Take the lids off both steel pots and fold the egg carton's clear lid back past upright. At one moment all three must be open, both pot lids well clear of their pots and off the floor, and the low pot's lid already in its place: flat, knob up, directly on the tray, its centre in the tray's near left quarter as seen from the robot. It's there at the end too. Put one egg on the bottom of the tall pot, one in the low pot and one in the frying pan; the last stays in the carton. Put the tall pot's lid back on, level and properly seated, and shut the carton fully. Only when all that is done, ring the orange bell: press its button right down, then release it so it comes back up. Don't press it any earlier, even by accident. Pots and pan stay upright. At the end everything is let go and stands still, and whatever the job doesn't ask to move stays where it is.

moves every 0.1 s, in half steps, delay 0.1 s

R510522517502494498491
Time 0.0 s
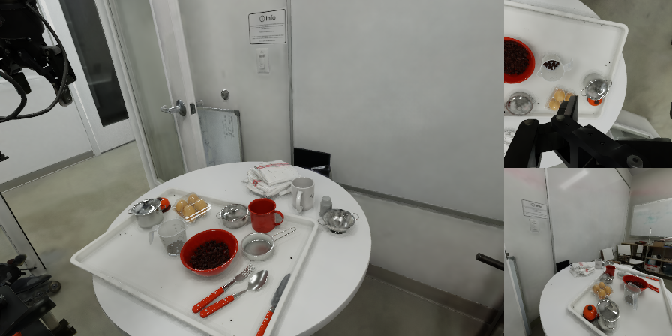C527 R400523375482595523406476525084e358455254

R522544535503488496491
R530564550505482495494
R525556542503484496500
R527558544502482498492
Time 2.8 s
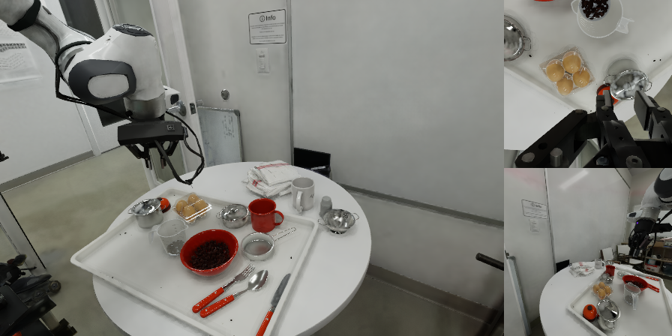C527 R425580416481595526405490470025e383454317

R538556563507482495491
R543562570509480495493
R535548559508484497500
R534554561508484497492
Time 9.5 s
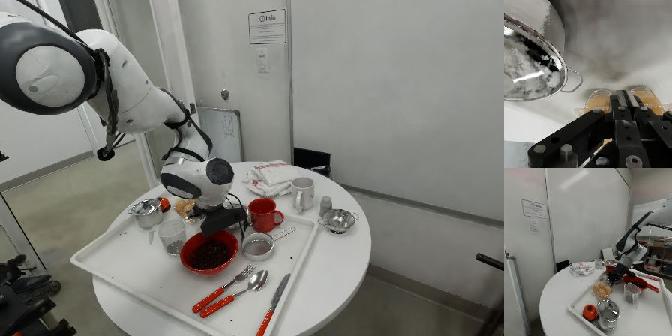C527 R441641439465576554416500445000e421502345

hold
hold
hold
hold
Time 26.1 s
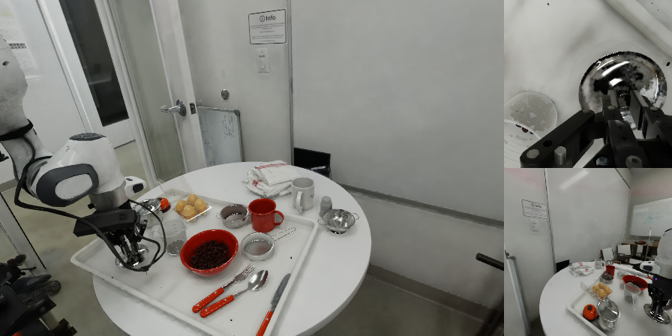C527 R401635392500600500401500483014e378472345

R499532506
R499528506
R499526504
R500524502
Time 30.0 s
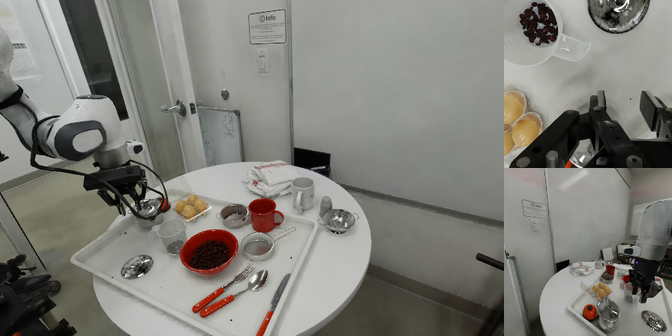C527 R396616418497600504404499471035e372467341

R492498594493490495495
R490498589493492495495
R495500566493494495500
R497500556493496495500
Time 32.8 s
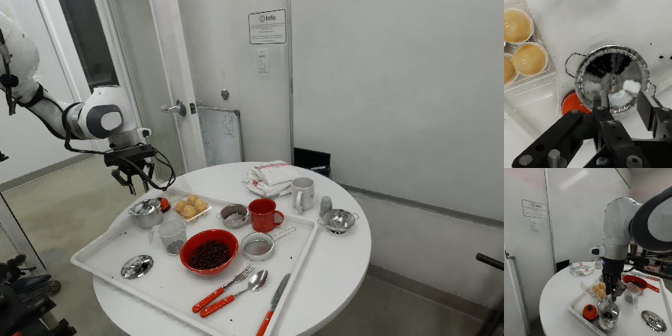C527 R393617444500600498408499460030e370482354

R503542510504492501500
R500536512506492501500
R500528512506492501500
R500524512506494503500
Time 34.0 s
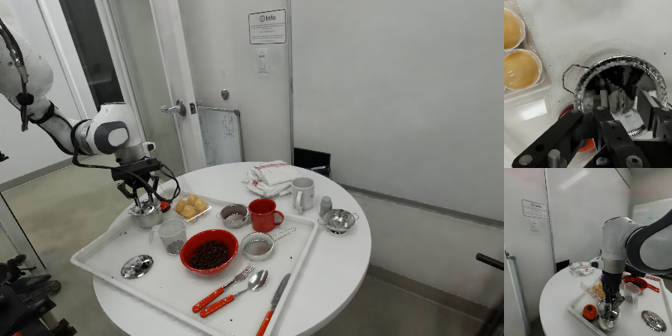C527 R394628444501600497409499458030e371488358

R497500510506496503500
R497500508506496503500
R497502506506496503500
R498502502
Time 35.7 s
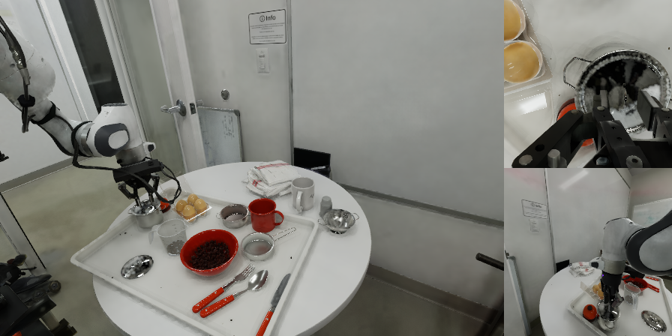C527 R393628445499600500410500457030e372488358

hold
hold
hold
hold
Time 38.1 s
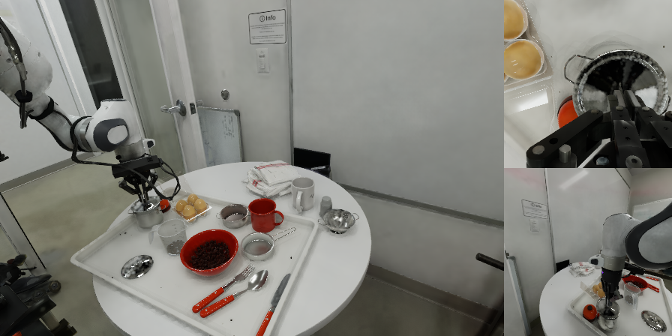C527 R393623445499600500410499457003e371485356

R465448411
R461474396
R462490390
R464498392503502494497
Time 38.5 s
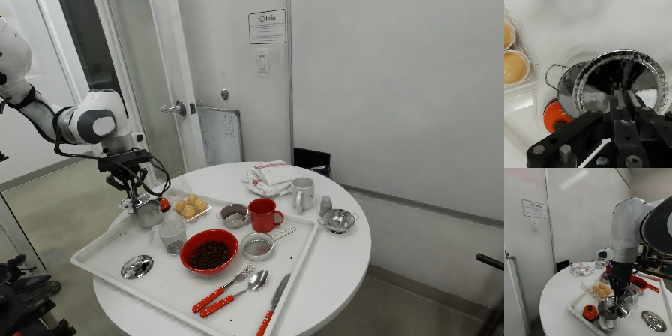C527 R387617435497600498410497456003e369476349

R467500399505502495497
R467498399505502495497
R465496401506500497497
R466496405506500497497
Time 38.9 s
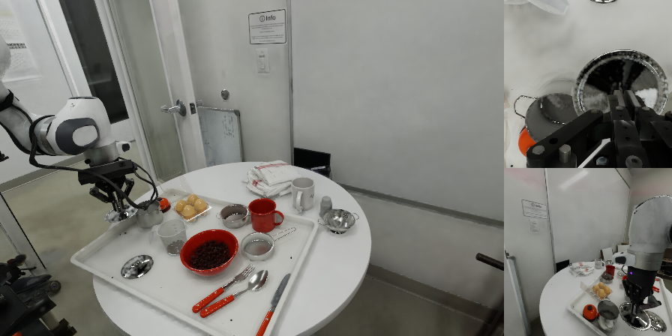C527 R381619421498600497410497457000e367470344

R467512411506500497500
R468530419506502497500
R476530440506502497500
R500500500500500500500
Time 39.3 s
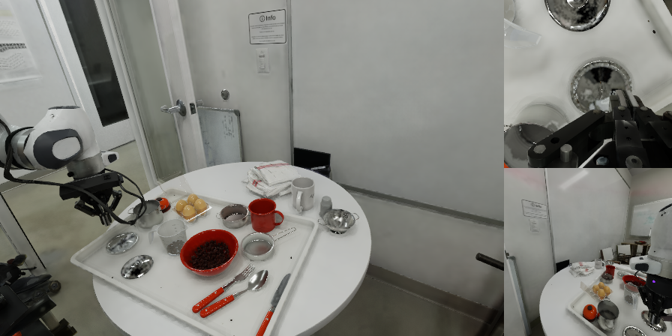C527 R377622409499600497410498456000e366467341

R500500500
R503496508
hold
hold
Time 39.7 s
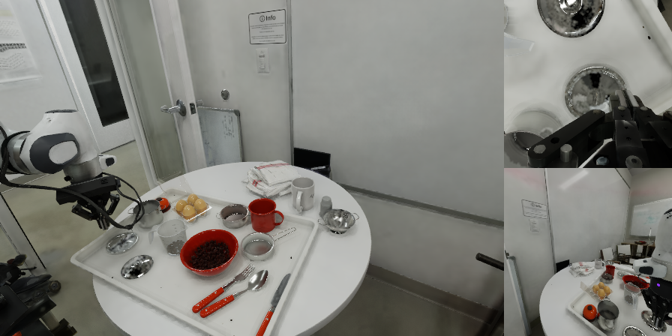C527 R377622409499600497410498456000e366467341

hold
R500512516502498500515
R500522530502498498515
R503530541504498499512
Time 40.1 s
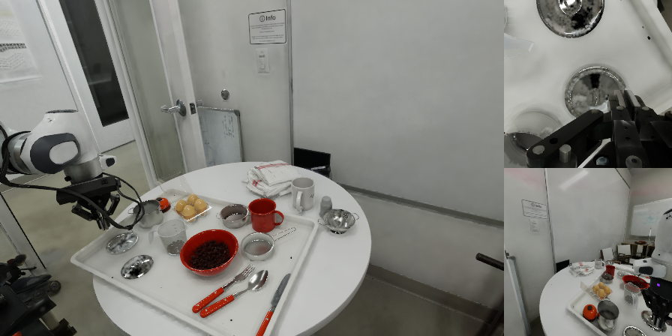C527 R377623409499600497410497456006e366468341

R503530539
R503532541504498499515
R503530539504498497515
R503528539504498497515
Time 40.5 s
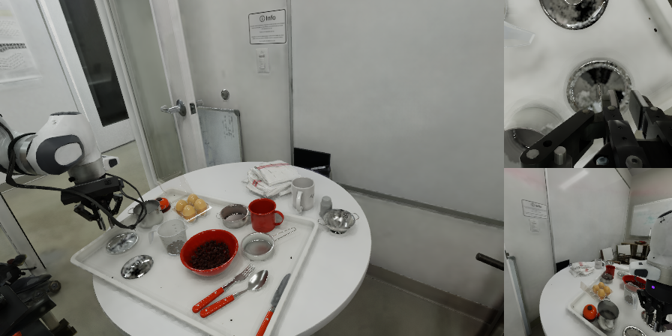C527 R377625412499600497410498456019e367470344

R503528537506498497507
R503526537506498499500
R504526535506498499500
R504524535
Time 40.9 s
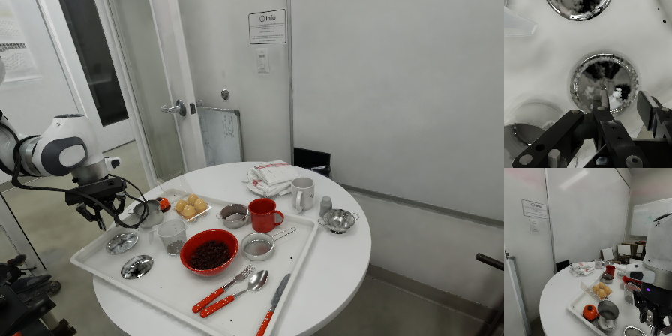C527 R377627415499600498410498456030e366472346

R504522531504498499500
R503520527
R501516522
R502514518
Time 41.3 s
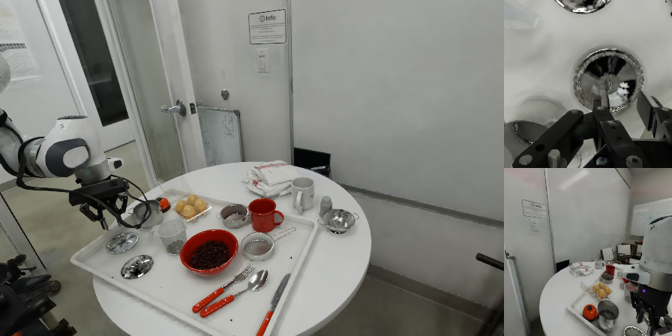C527 R377629417499600499410499456030e367474348

R500512516
R500510514
R500510514
R502510512
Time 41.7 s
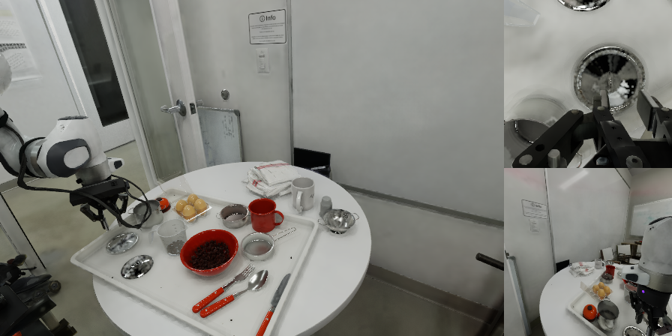C527 R377629418499600499410499456030e367475348

R503508508
R501506504
hold
hold
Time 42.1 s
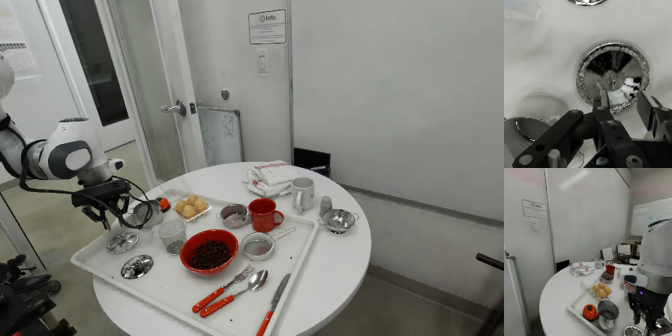C527 R378631419500600500411500455030e367476349

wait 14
R500518500
R500536500
R500544500
R502554500
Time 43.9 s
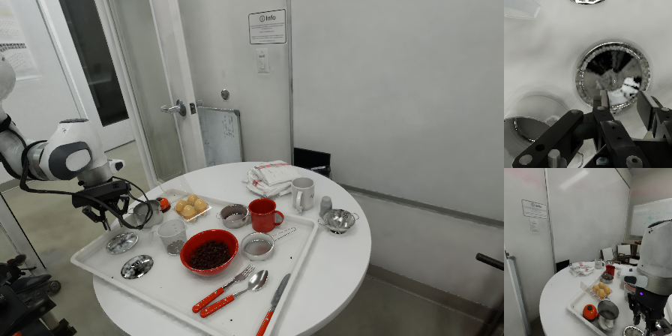C527 R377632419499600500411499455030e367477350

R502554502
R501552506
R503544510
R502538512
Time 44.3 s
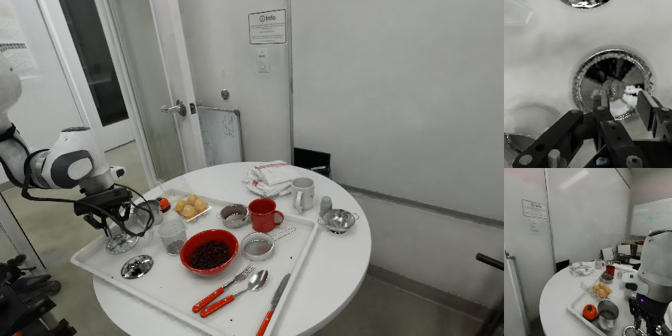C527 R377637418500600500411500455030e367480353

R502536512
R500536512
R500536512
R501536510
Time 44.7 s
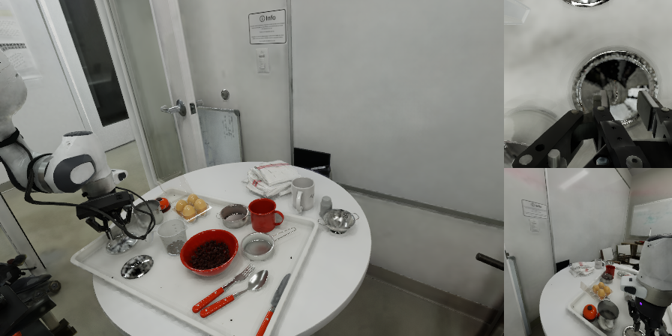C527 R378640418500600500411500455030e367482354

R501530510
R501524510
R501520510
R501518510
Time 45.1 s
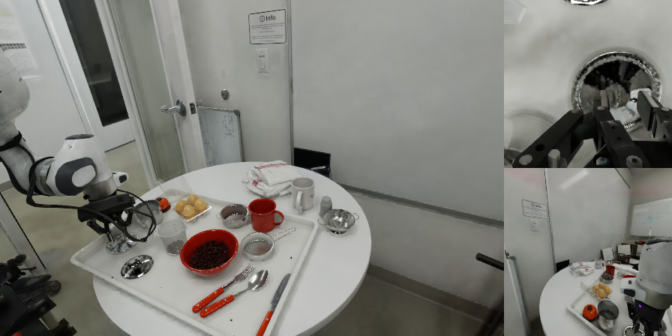C527 R378642418500600500411500455030e368484355

R499516508
R499512504
R500508502
hold
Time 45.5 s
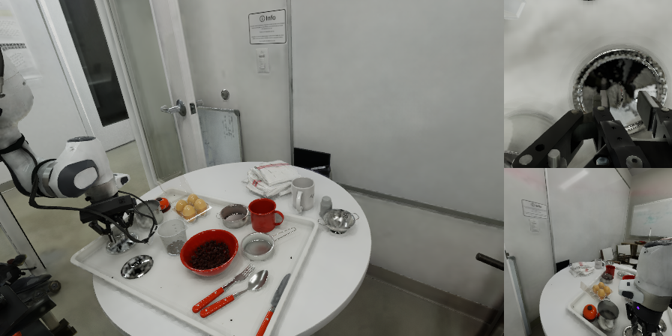C527 R378644419500600500411500455030e368486356

hold
R498496500
R498496498
R498496498
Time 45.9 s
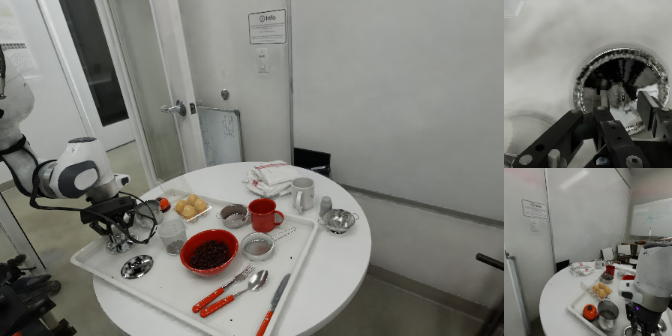C527 R378644420500600500411500455030e368486357

R500496498
R500496498
R500496498
R500496498
R500496498
R500496498
R500496498
R500496498
R500496498
R500496498
R500496498
R501498496
R501498496
R501500496
R501500494
R501500496500498500470
R501498496500498500470
R500498498500500500473
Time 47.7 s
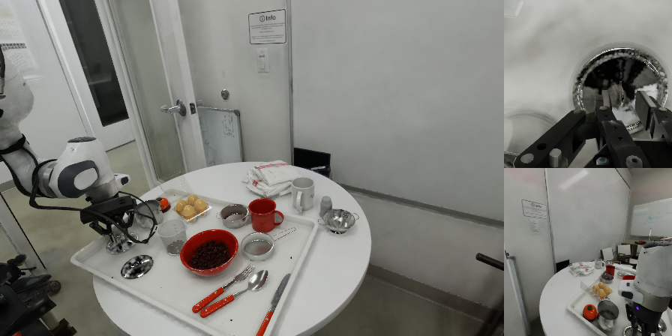C527 R378644419499600500411500455018e368486357

R500498500500500500482
R500500500500500500491
hold
hold
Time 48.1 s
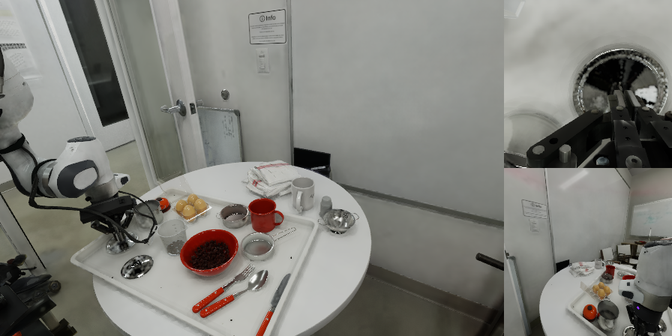C527 R378644419499600500411500455002e368485356

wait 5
R500498502
R500494502
R500482502
R500470502
R499462492
R497458479
R494466451
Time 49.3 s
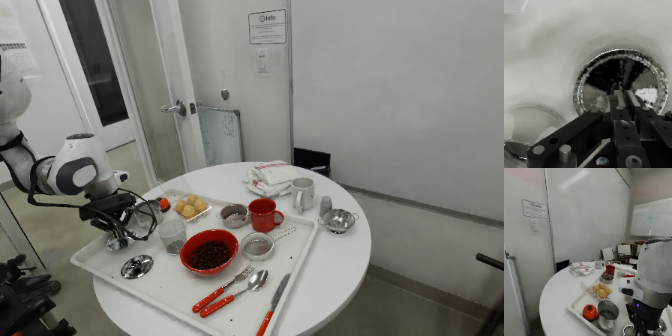C527 R377641420499600502411500455002e368483355

R492476434
R492486434
R491498442
R490506454
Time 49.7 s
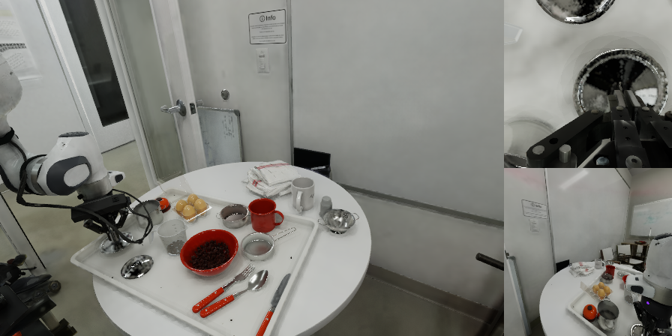C527 R377638412499600500411499455002e368479352

R491510464
R493508475
R496510487
R497512496
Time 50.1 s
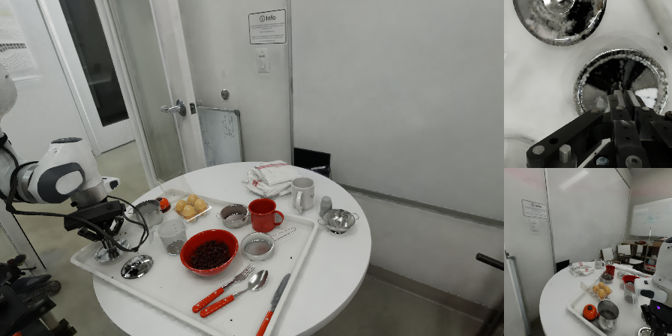C527 R376640406499600499411499455002e368478351

R498516502
R499520504
R499526506
R501526506
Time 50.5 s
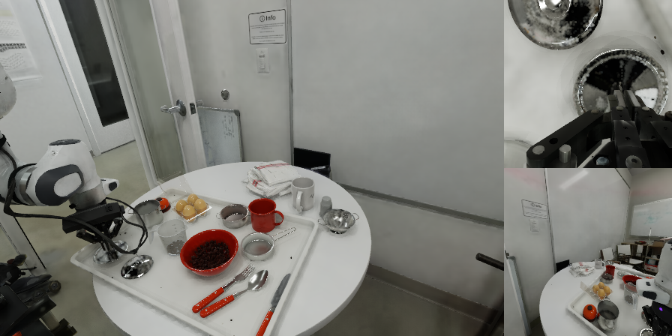C527 R376641405499600499411499455002e368479352

R501524508
R501520508
R499516510
R498514512
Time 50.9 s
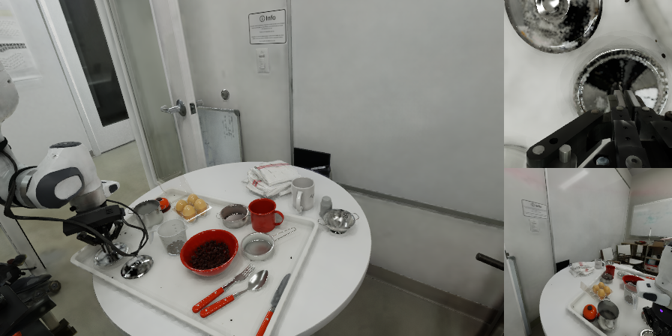C527 R376642405499600499411499455002e368479352

R498514512
R501514510
R501512510
R501508508
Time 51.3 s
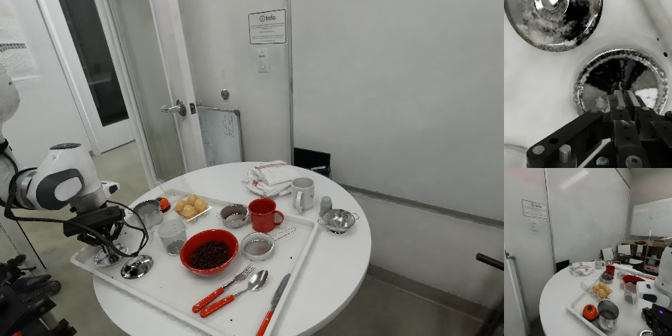C527 R376643405500600500411500455002e368480353

R499504506
hold
hold
hold
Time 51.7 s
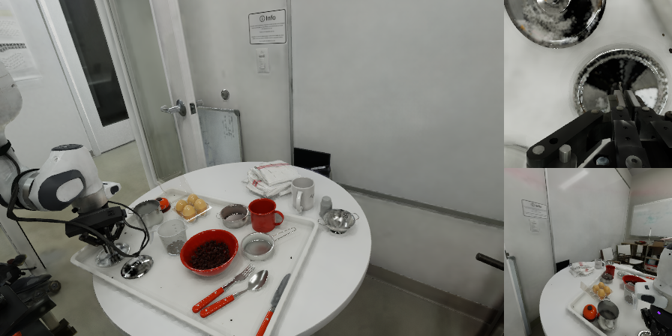C527 R376644406499600500411500455002e368481354

hold
R500498498500500500527
R500498498500500500527
R500498498500500500525
R500498498500500500516
